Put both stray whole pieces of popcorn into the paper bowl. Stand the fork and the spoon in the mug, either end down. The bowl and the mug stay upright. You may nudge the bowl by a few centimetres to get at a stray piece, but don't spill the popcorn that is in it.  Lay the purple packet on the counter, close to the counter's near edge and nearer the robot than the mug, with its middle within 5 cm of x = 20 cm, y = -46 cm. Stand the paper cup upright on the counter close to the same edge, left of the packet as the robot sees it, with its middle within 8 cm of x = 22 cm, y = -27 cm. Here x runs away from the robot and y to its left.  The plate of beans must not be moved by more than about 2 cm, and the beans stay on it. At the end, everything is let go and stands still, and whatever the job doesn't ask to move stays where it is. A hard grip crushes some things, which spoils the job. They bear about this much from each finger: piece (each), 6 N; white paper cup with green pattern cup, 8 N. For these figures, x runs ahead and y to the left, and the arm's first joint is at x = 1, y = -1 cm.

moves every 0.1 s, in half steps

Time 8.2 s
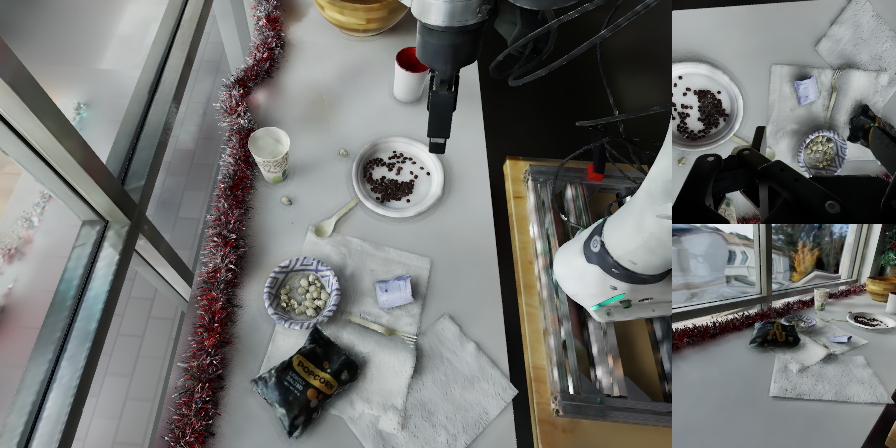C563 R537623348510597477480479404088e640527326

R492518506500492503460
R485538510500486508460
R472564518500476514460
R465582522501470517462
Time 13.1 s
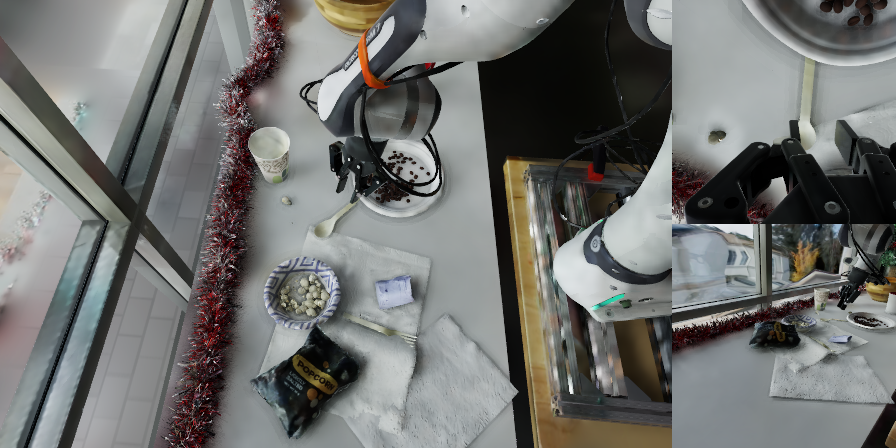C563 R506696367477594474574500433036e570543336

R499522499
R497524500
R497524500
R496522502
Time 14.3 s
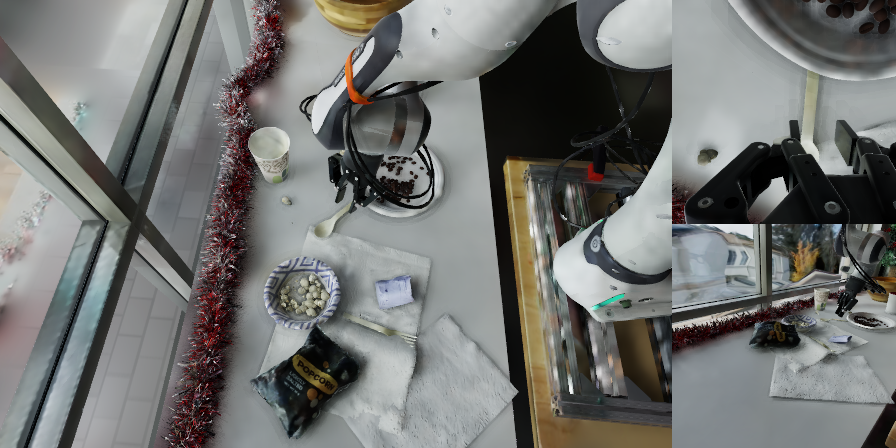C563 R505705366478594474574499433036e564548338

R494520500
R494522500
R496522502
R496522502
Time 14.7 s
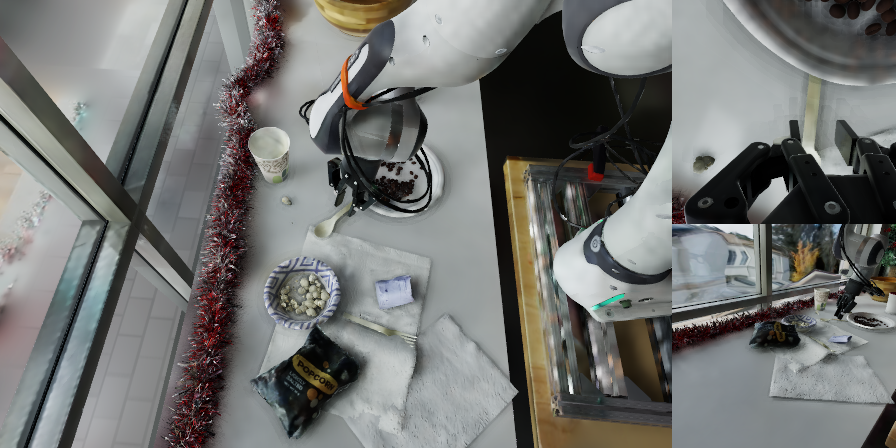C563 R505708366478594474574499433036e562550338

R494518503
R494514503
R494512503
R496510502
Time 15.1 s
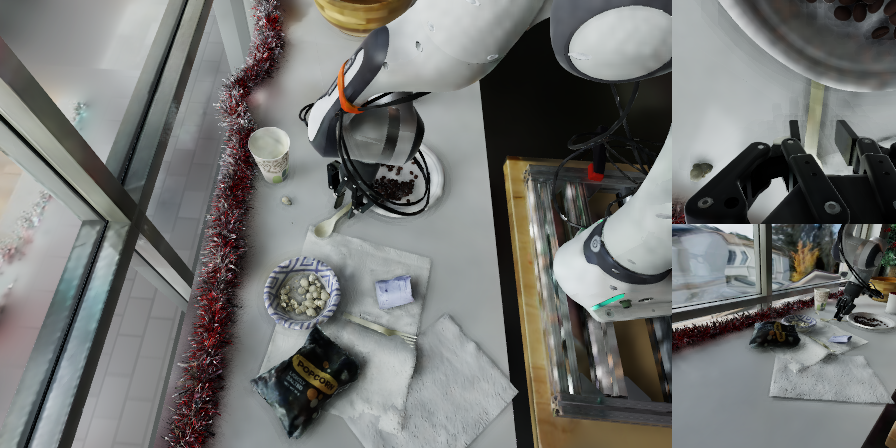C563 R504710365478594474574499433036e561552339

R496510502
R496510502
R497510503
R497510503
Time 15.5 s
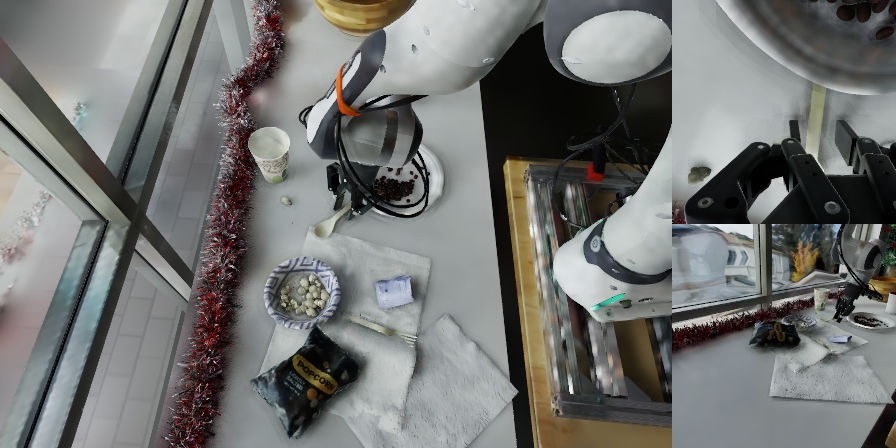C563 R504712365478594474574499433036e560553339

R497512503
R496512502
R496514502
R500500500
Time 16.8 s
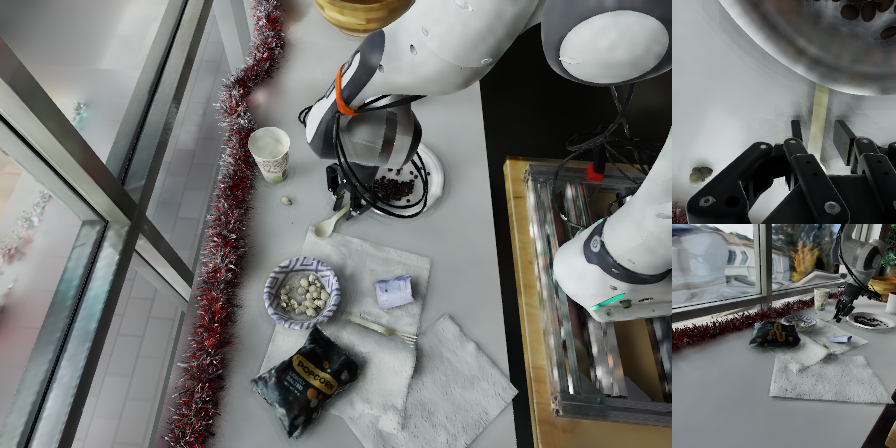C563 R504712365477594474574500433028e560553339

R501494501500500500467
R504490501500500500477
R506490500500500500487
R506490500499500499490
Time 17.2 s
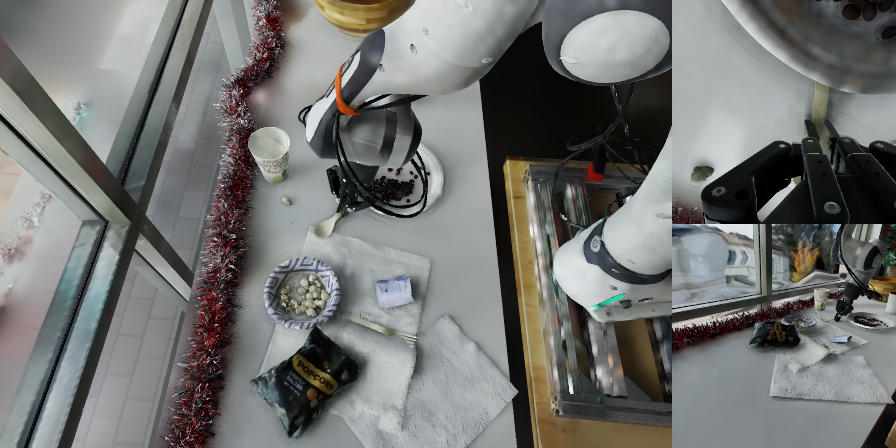C563 R504712365477594474574500433011e560553339

R506490500499500499490
R506490500499500499490
R504490498
R504490498
R504490498
R504490498
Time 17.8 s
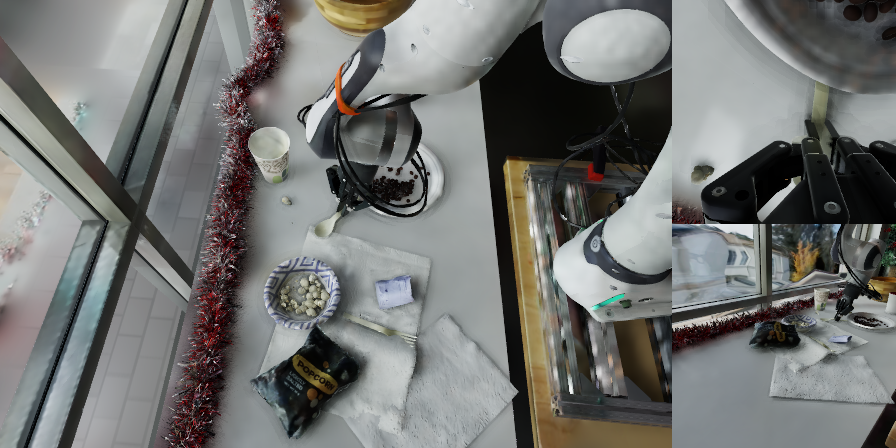C563 R503711366477594475575500433011e560553339

R497490494499498499490
R491488489497494500490
R484488482497492500490
R478488479499490501490
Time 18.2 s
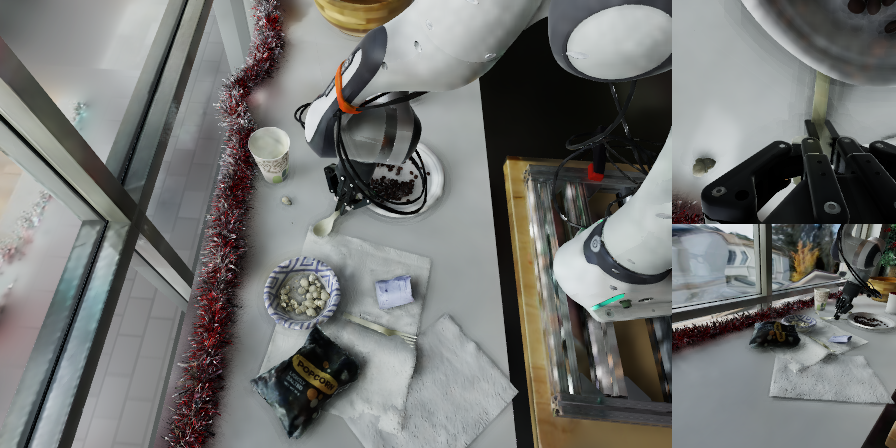C563 R503710365478594474576500435011e561552339

R483474484500492500490
R487458488
R493444493
R500434494
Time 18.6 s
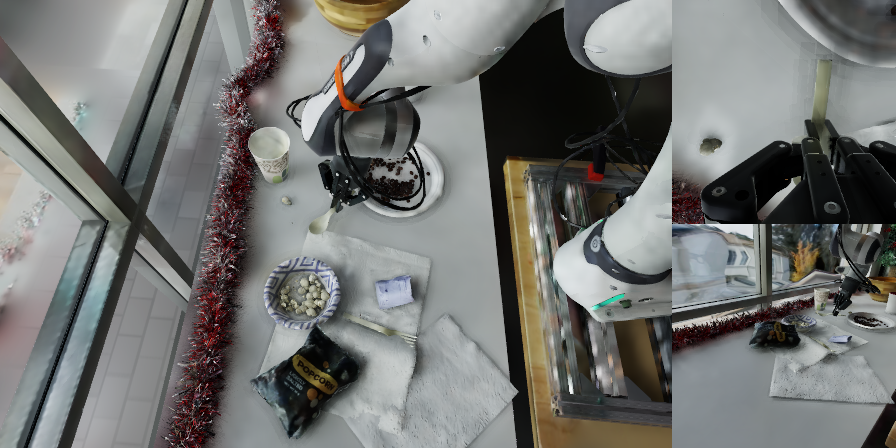C563 R500704365479594474578500437011e563550338

R507450493
R510468490
R510486487
R510498487
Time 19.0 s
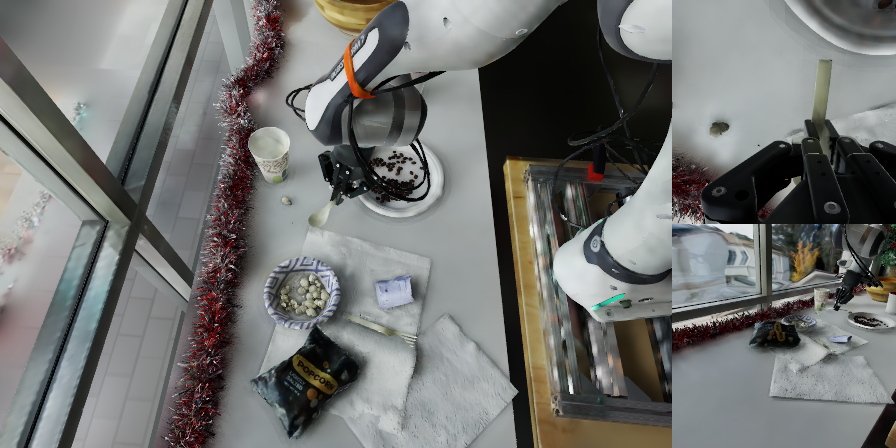C563 R501699366478594473578501437011e567546337

R507504487
R504504490
R500502494
hold
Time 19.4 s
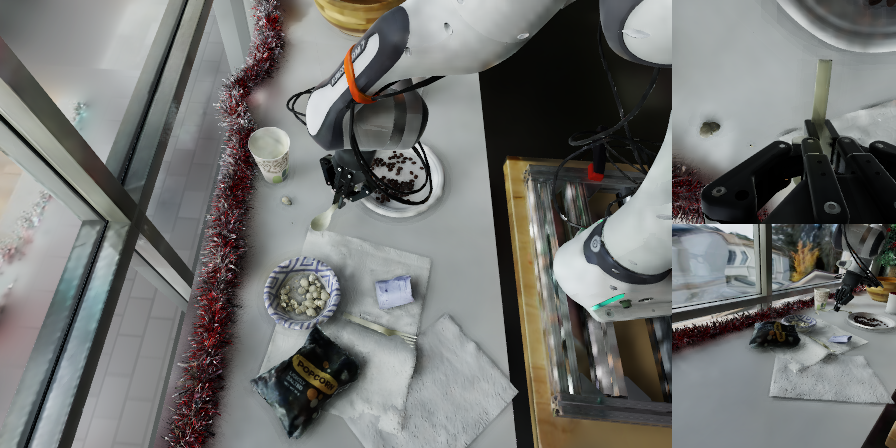C563 R501699364479594473578500438011e567546336

hold
R497500503
hold
hold
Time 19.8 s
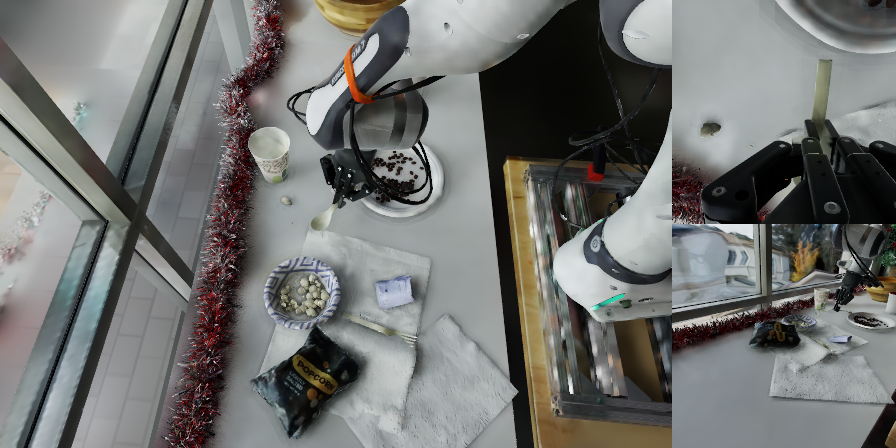C563 R501699364479594473578500438011e567546336

hold
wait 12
R503472506501506493490
R505444510504512487490
R510400518508520477490
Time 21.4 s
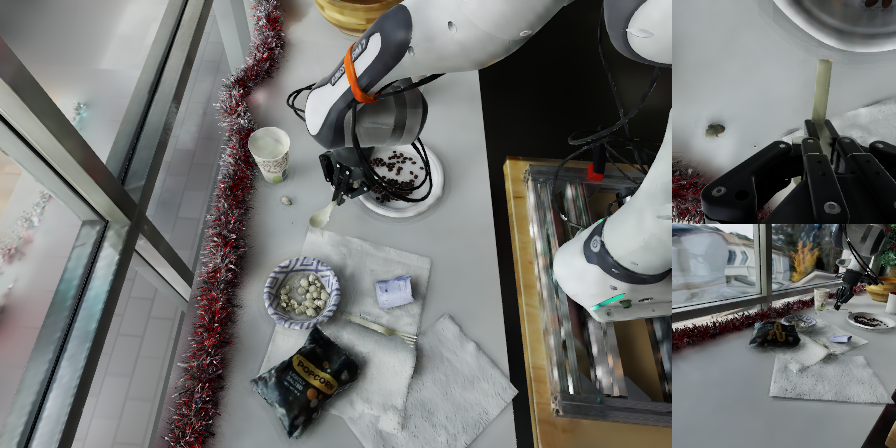C563 R501697366482595475576497435011e569544335

R513362518512524470490
R520340516513528466490
R529332513513530466490
R539342526513532463490
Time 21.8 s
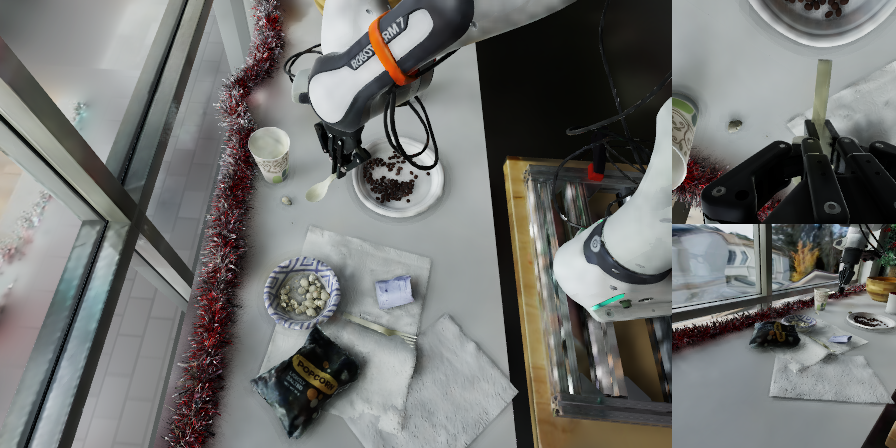C563 R501678369494598482568490427011e578536331

R545356540514534461490
R551382565516534460490
R555404585517534458490
R554436592517530461490
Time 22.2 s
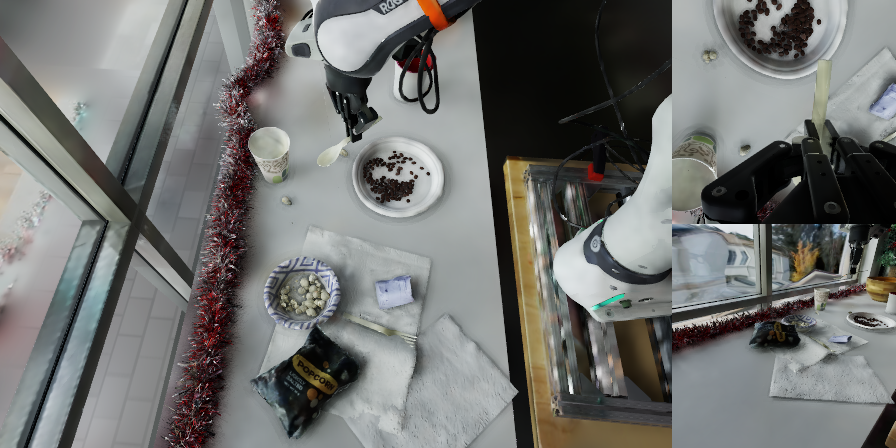C563 R509657378513598487550482415011e589531333

R550462596517528464490
R547478596517524467490
R545494600516522468490
R546502603516520468490
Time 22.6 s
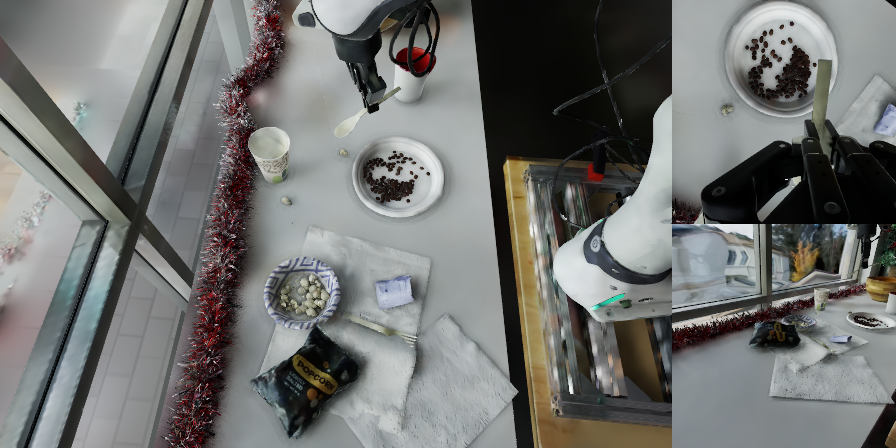C563 R516652388523597489537480409011e587532334

R544504605516518468490
R532506583513514474490
R531504581513512474490
R532502585513514474490
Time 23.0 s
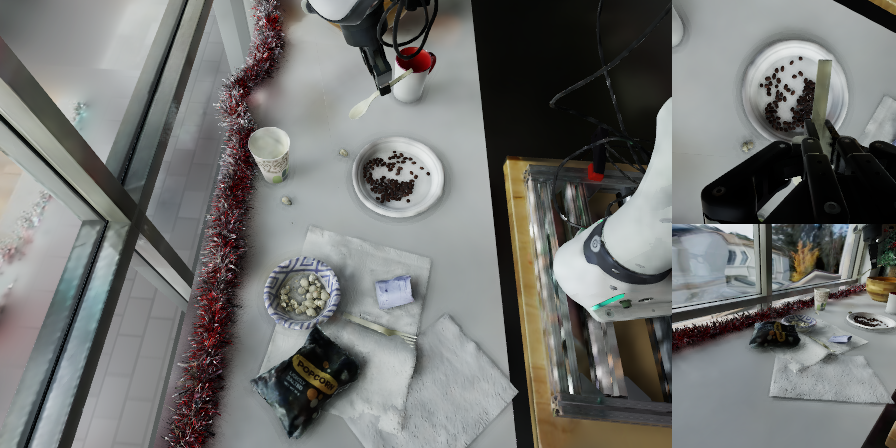C563 R523653401534593490526480406011e580536336

R540500595515516473490
R531500581513512477490
R534500584512512476490
R537500587513514474490
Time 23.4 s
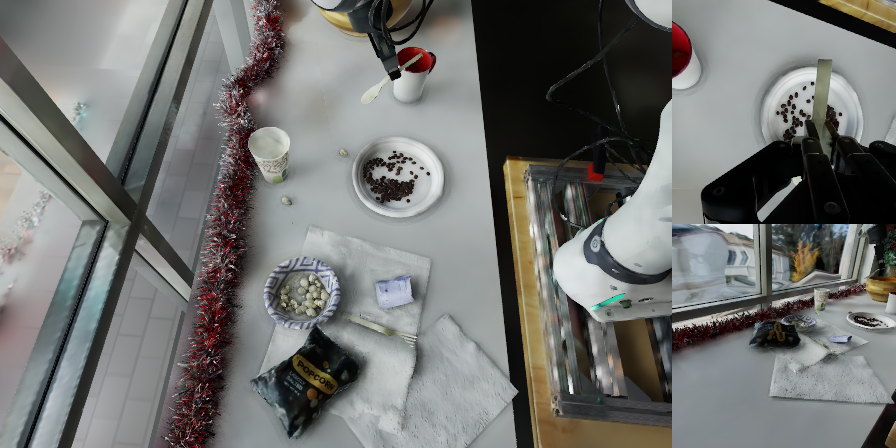C563 R529653411542590490517481403011e574540338

R541500596513516471490
R531500581512512476490
R532500585513512474490
R534500587515514473490
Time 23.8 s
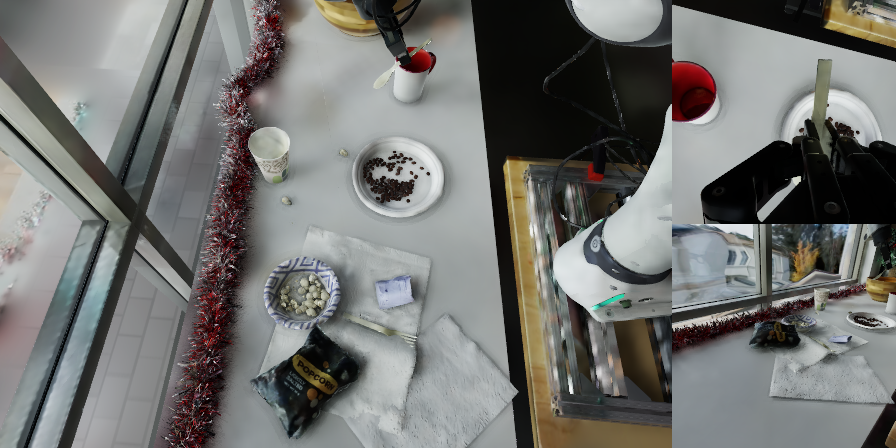C563 R534653421550586489508483402011e568546342

R540498595515516470490
R531498581512512476490
R532502585512512476490
R535502588512514473490
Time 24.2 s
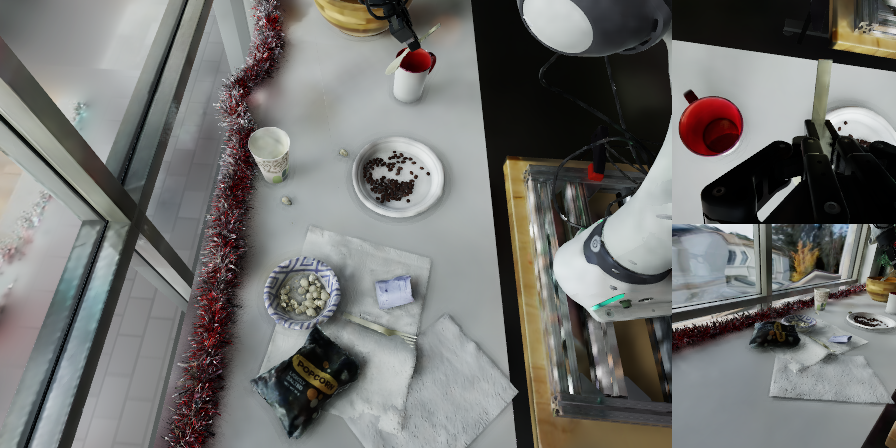C563 R540653431557581488499486401011e563553348

R540502598515516470490
R531502581513512474490
R532510585512512473490
R534516587513514471490
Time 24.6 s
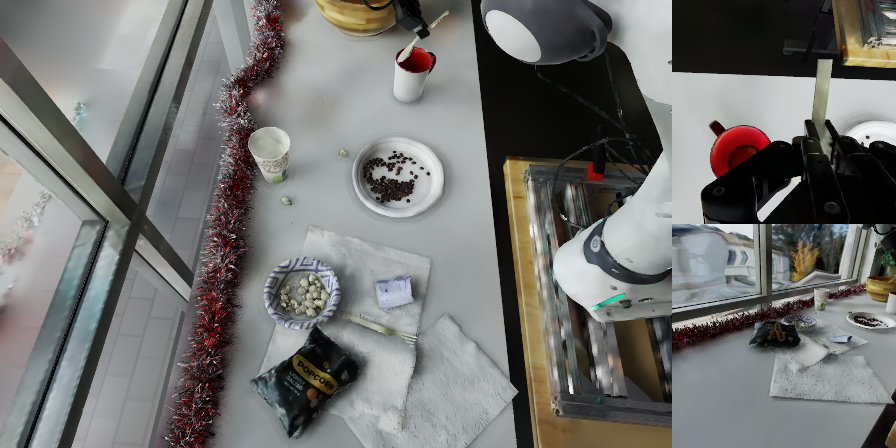C563 R546654442564576486490490401011e559562355

R537518595513516468490
R528516578512512473490
R521540572512510476490
R512560560511510477490
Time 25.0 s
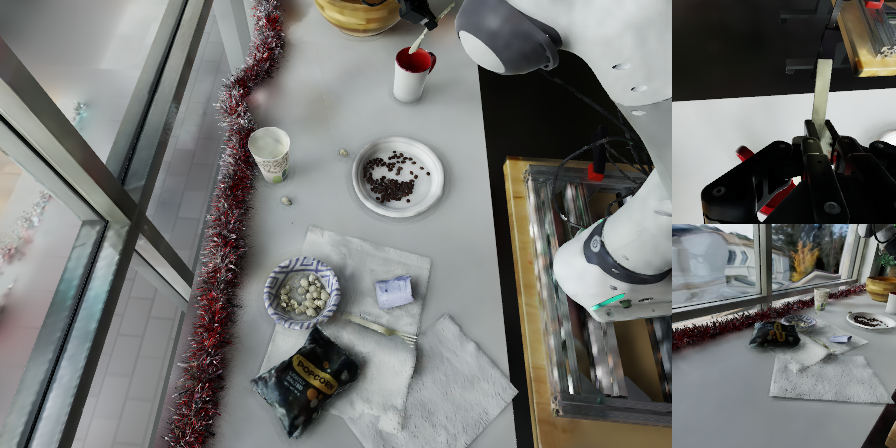C563 R551657451570569484482495402011e557573363

R503560547509508481490
R495578534508504486490
R489590526505502491490
R486570517504502496490
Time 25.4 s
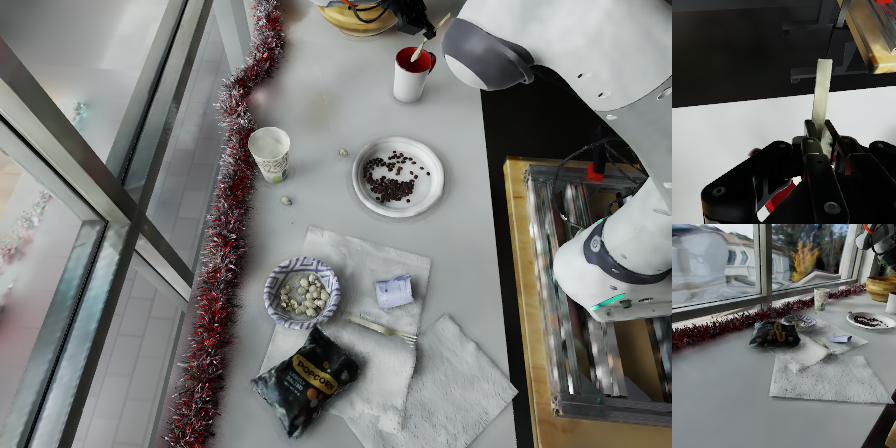C563 R553667455575564483480498402011e555584368

R483568515
R483564515
R485562513
R488552513
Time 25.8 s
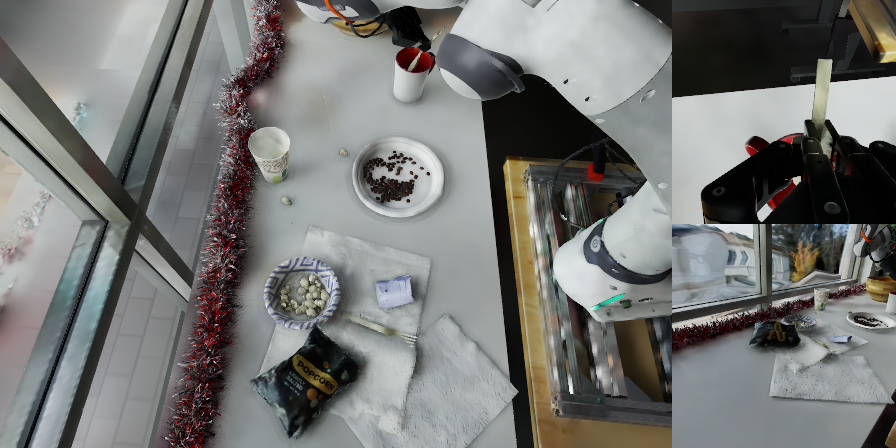C563 R552675455575563483480498402011e555590370

R488548513
R488544513
R488540513
R488538513
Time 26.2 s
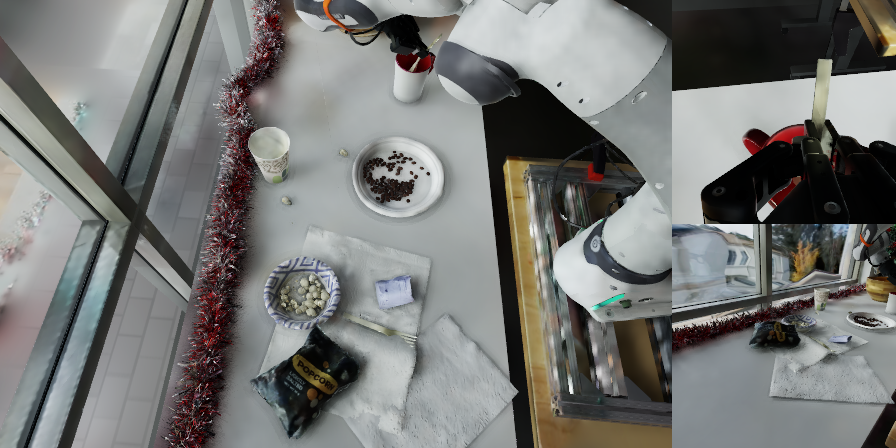C563 R551680455576563483479498402011e555593371

R489538514
R489536514
R489536514
R489534514
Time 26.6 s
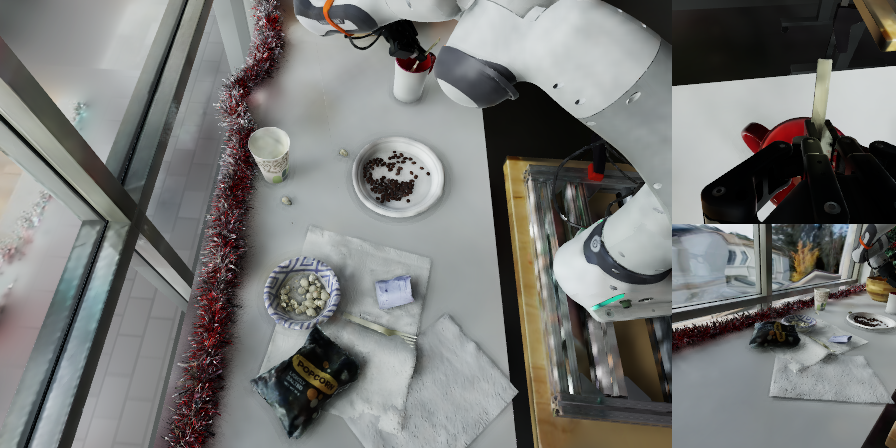C563 R551683455576563483479498402011e555595372

R490530513
R490524513
R490520513
R490516513
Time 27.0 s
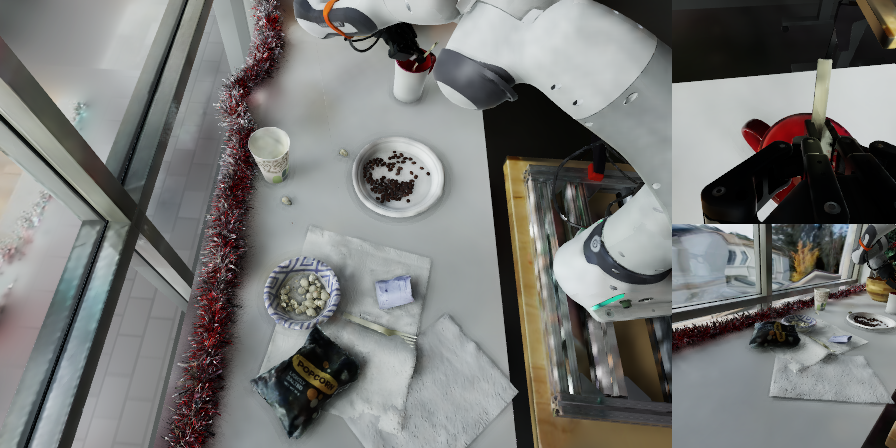C563 R551684456576563483480498402011e555597373

R492516512506500503514
R493516510504502501512
R495516509504500501512
R496512507
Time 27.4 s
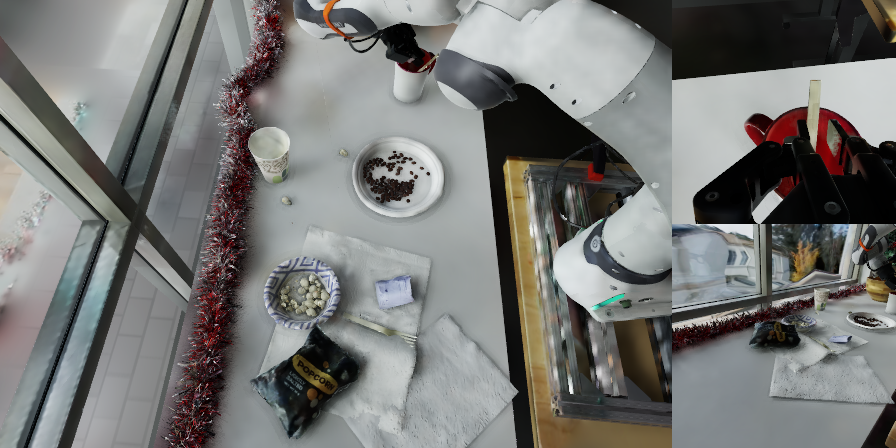C563 R550686457575564484479500402023e556597373

R499506504
hold
hold
R499496499
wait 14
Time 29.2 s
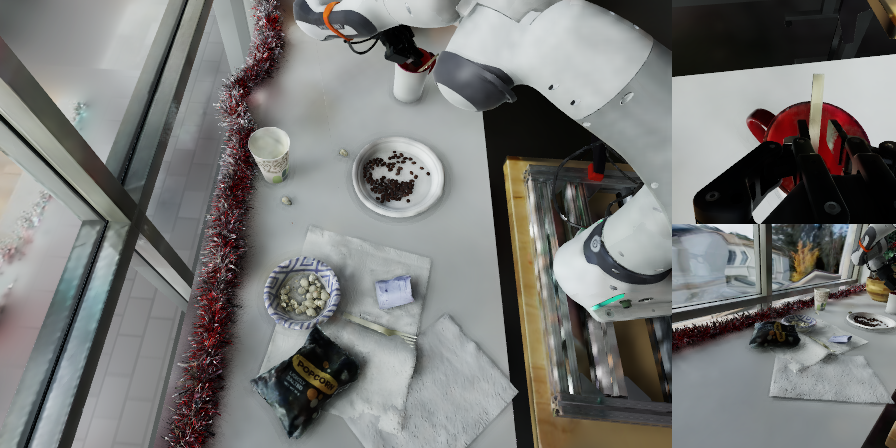C563 R549686457575564485480500402023e556598374

hold
R503498500
R503498500
R503498500
R504498498
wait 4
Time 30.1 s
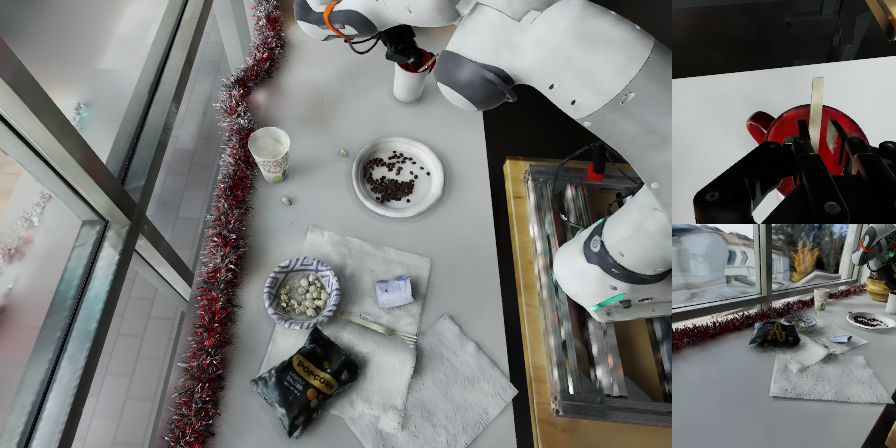C563 R550686457575564484479500402023e556598373

hold
hold
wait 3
R494470503
R490440505
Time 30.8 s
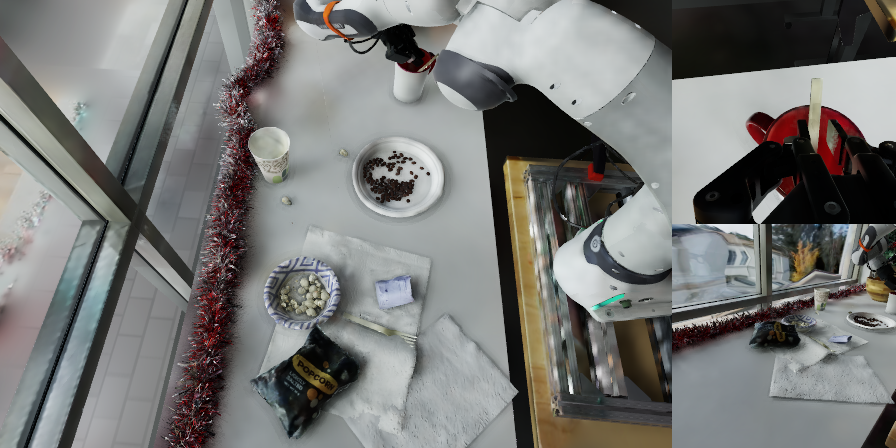C563 R550686457575564484480500402023e556598373

R468432484502502510518
R452432460503504520518
R450446448502506521515
R443478432505508527506
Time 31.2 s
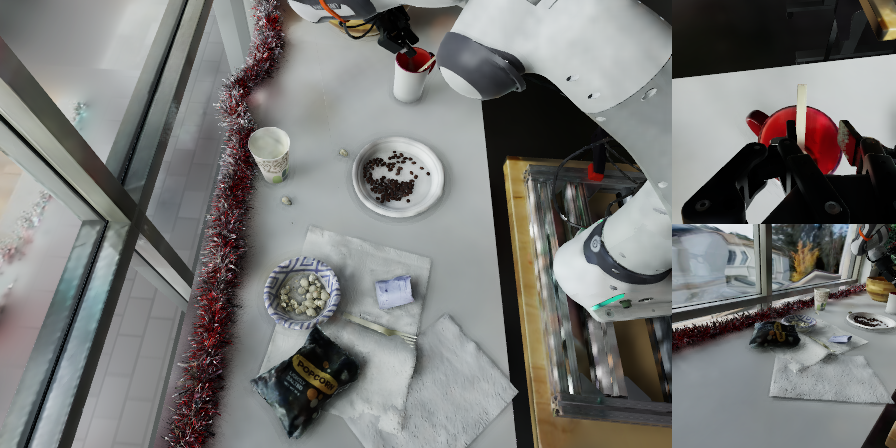C563 R543675455571569487480502402041e555588369

R441508423507510531500
R441530417507512534500
R442536413507512537500
R442534413507512537500
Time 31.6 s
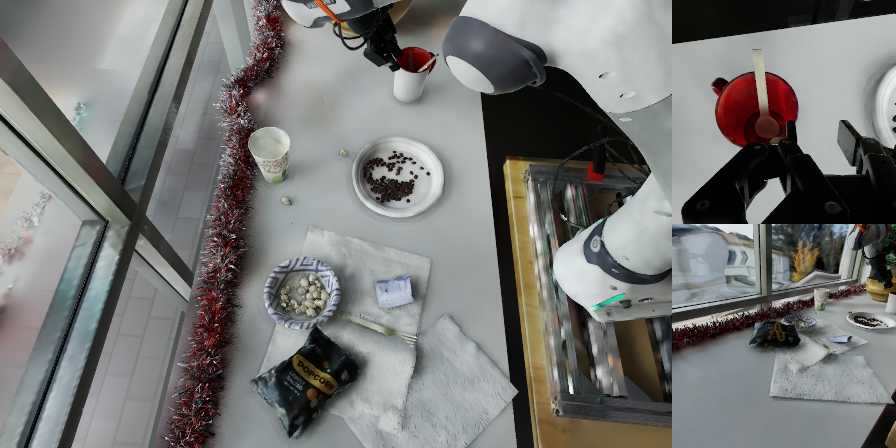C563 R534679445560579489478503402041e553577361

R442528413507514539500
R441526414507514539500
R441524417507514539500
R441524420507514539500
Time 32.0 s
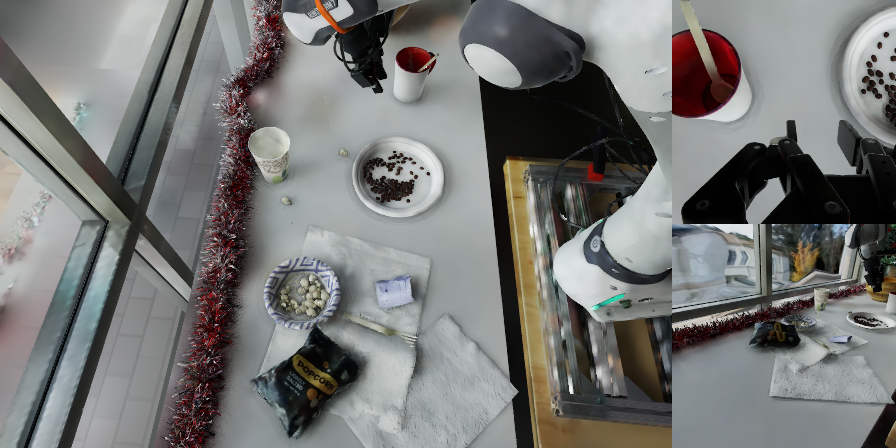C563 R524684433544589491474503403041e555567353

R443526424508514538500
R443528427508514538500
R444528431508514538500
R443530435508512538500
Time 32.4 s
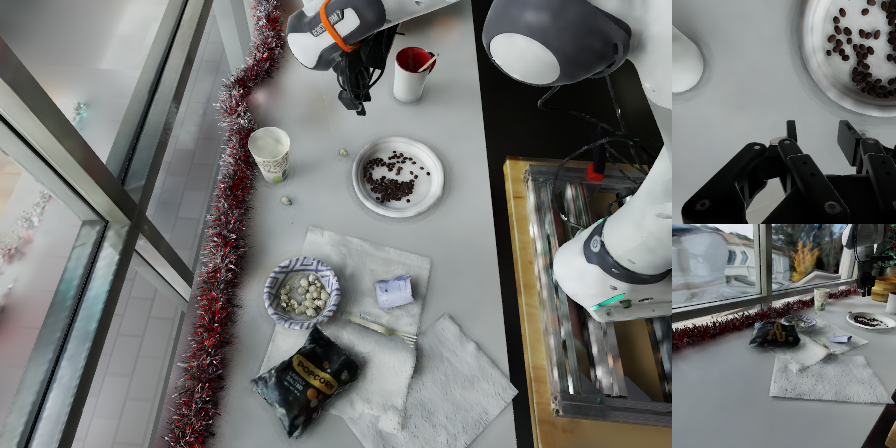C563 R516689423530595493471502404041e557560347

R447528442510512536500
R455526452508512532500
R462520464507512528500
R468514475505512524500
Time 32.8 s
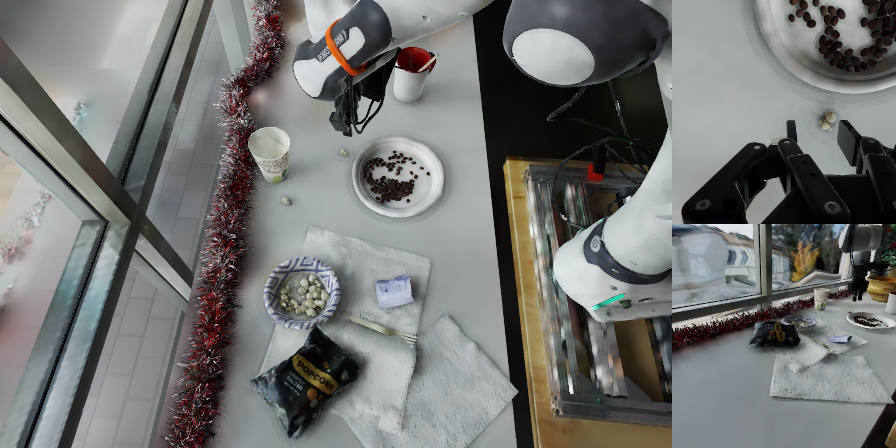C563 R507696412513599497468501405041e558556343

R474510487503510520500
R477506495503510517500
R480504501503508514500
R482504502502508513500
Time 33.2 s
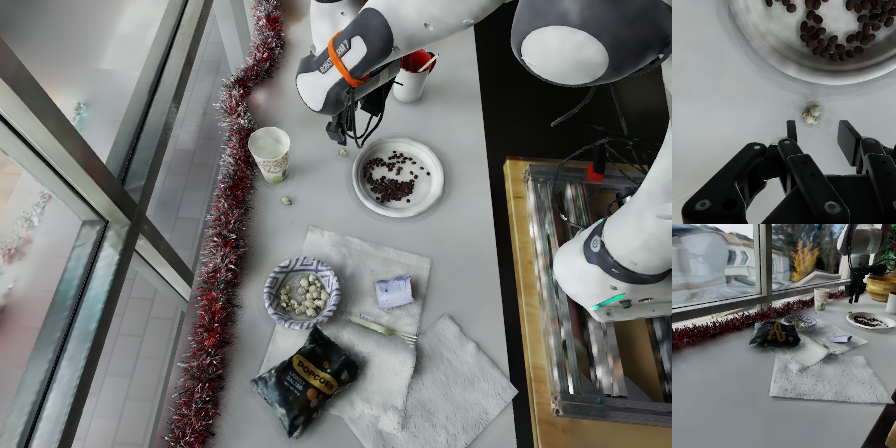C563 R505698408507600498466501406041e559555342

R483502503502506513500
R483502506502506513500
R483502506502506513500
R486500509502504510500
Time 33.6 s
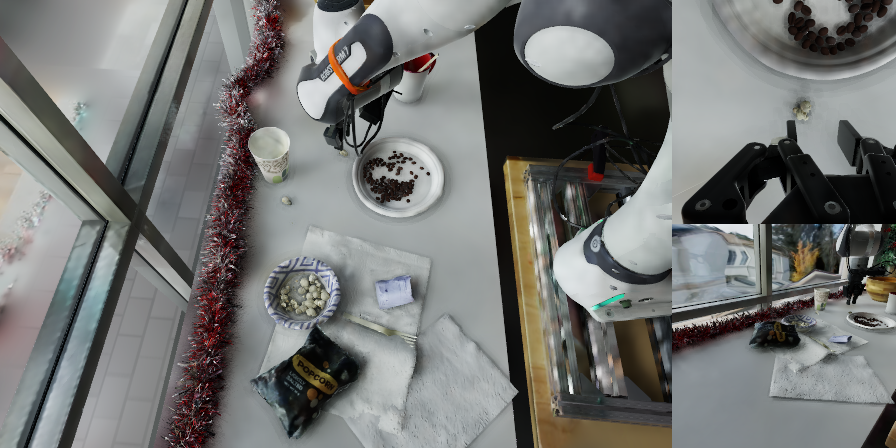C563 R503699406503600499465501406041e559555341

R489498514500504508500
R493496519500504506500
R494494521500504506500
R494492521
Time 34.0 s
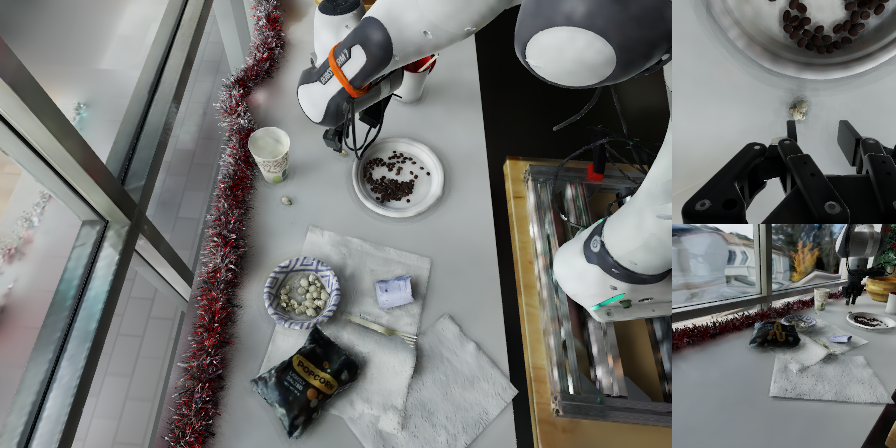C563 R502700405502600500464501407041e559555341

R494492521
R496494521
R499496518
R499498516
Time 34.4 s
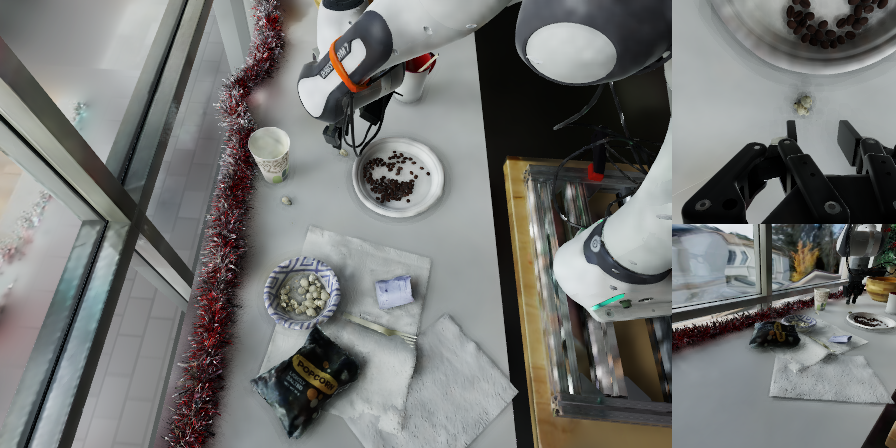C563 R502699407500600500463500407041e559555342

R497500509
R494500503
R494502500
R496502499
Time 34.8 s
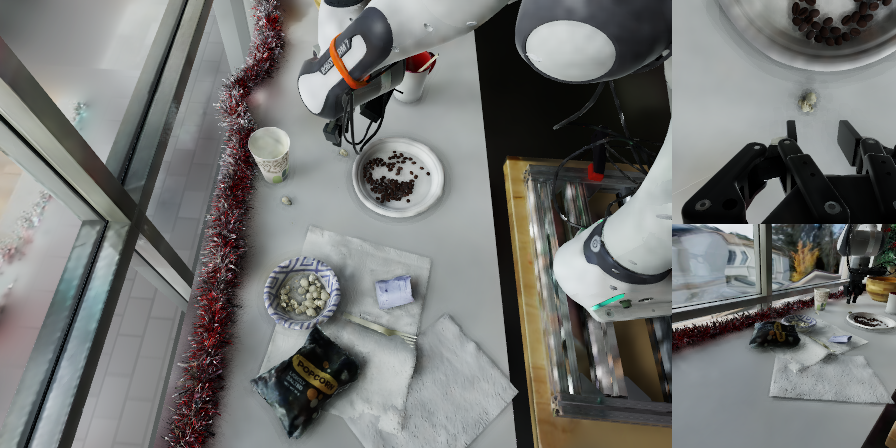C563 R502699408499600500463500407041e559555342

R497504497
R500504497
R500504497
R500504497
R500504497
R499504499
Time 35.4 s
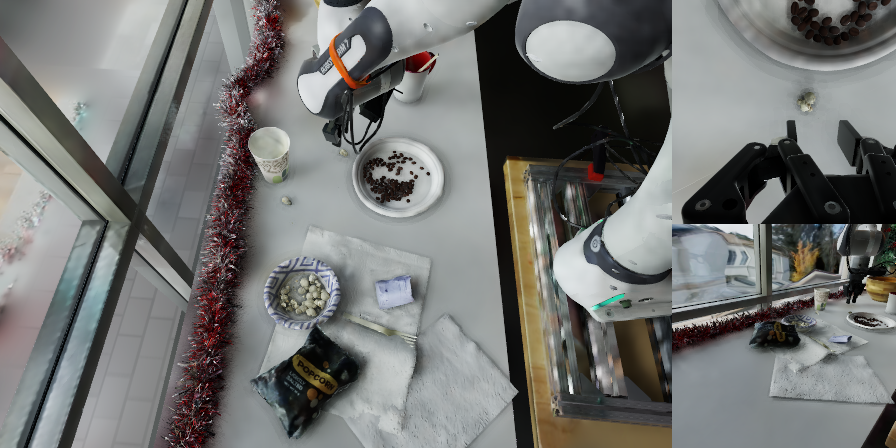C563 R502699408499600500463500407041e559555342

R500504500
hold
hold
hold
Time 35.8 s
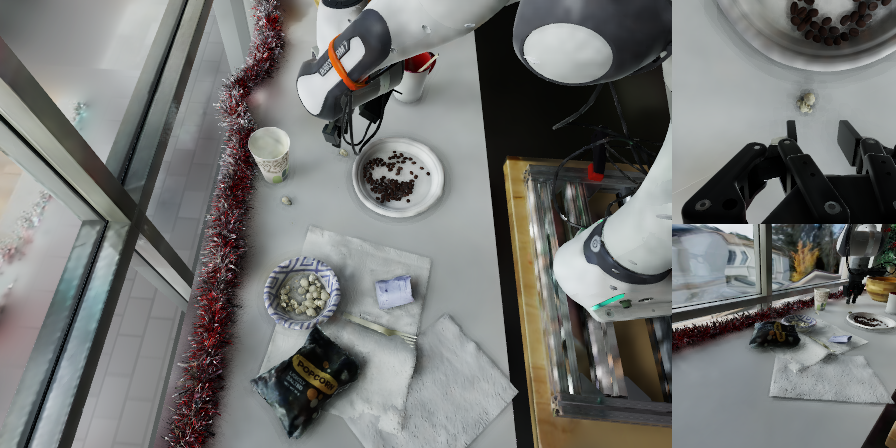C563 R502699407500600500463500407041e559556342

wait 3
R510518498
R520538497500504500500
R523552496
R518560498
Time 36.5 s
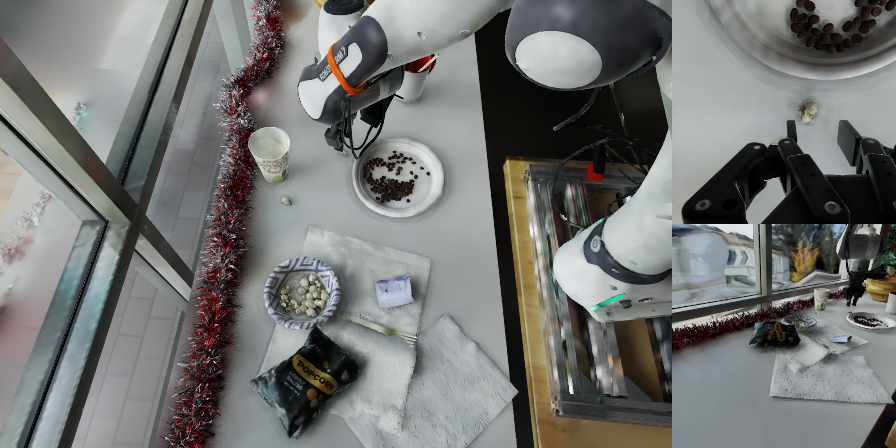C563 R504703407501600499462500408041e557557342

R511556500
R504548501
R500536503
R495526506
